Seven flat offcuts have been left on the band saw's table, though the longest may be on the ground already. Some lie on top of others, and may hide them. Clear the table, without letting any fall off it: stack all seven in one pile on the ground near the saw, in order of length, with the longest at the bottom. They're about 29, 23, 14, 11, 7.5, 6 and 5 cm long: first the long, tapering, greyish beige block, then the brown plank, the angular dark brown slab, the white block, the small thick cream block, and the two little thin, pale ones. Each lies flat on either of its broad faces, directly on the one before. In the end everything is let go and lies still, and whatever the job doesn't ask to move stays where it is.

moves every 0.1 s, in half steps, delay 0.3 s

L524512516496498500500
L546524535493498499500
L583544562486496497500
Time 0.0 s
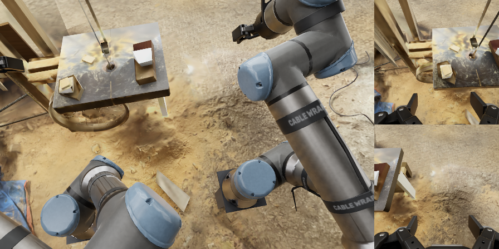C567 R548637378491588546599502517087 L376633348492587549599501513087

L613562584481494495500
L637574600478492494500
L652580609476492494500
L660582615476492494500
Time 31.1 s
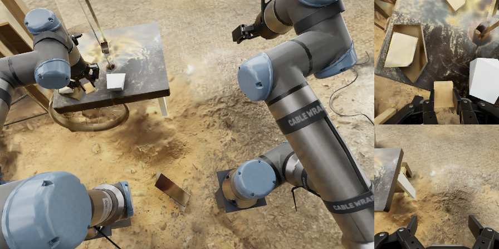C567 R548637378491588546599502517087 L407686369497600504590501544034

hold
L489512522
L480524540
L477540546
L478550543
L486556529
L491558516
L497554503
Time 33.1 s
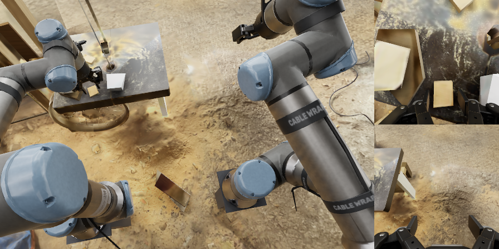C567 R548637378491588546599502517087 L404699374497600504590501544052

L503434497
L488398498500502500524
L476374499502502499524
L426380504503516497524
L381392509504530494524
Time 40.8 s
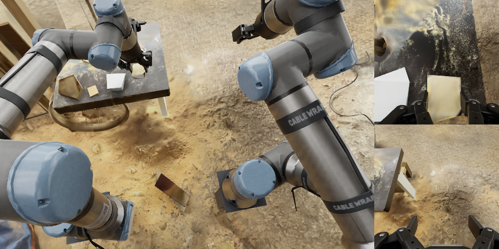C567 R548637378491588546599502517087 L453690387507600506600493505053

L502528495
L502520495
L500514496500500500518
L501510497500500500518
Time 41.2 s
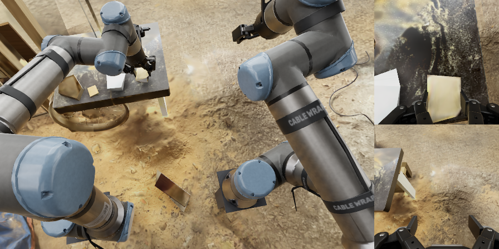C567 R548637378491588546599502517087 L455696387507600506600493505053

L501506497500500500518
L501504497500500500518
L501504497498500501518
L499504498498500501507
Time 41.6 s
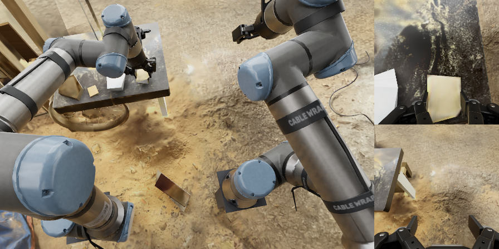C567 R548637378491588546599502517087 L455697387507600507600493505053

L499502498
hold
hold
hold
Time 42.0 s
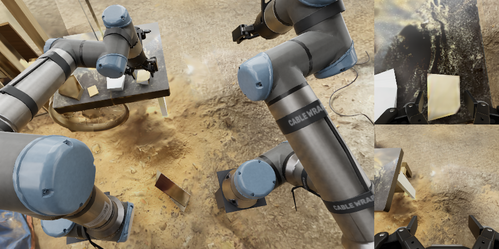C567 R548637378491588546599502517087 L455698387507600506600493505071

hold
hold
hold
hold
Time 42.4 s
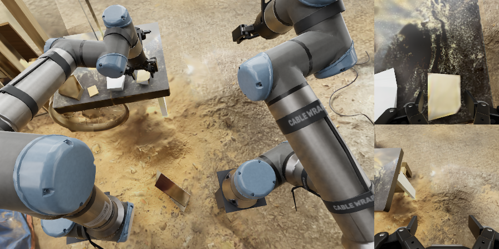C567 R548637378491588546599502517087 L455698387507600506600493505071

L499470498
L496440495
L481408490500500500516
L467384487502500499516
L420398478501490502516
L380418468499482503516
L339450463500476504510
L309476460498470505500
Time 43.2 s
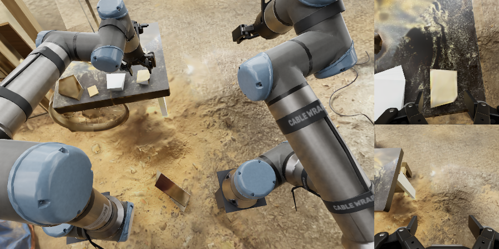C567 R548637378491588546599502517087 L454689386506600506600493505074

L292498465498468505500
L284508472499466507500
L279514485499468507500
L277514497497468508500
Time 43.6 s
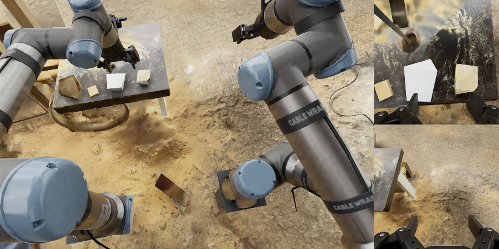C567 R548637378491588546599502517087 L436681383504600506599495514087

L277514508498470505500
L278516516498472505500
L298516518498474505500
L319512521498478505500
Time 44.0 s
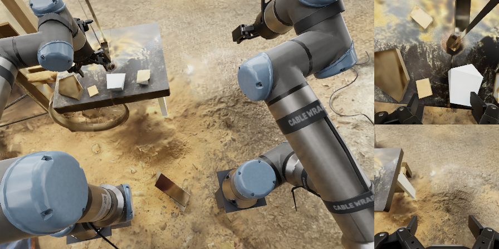C567 R548637378491588546599502517087 L410682381501600506596498528087

L370508515499484503500
L416506510499490503500
L453502506500494500500
L475502503
